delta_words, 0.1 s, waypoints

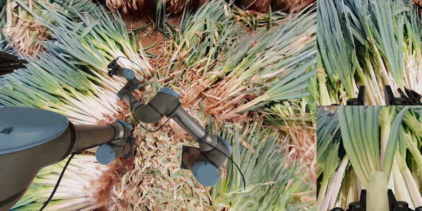R -497 702 497, -80 39 45, 53 11 84, 30. L -743 360 311, 0 81 59, 77 -37 51, 30. Camera 947, -7 98 21, 100 7 0

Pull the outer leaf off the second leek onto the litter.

R right 5 down 4 away 8 tipaway 2 tipright 2 close 1 L right 0 cw 1 open 1
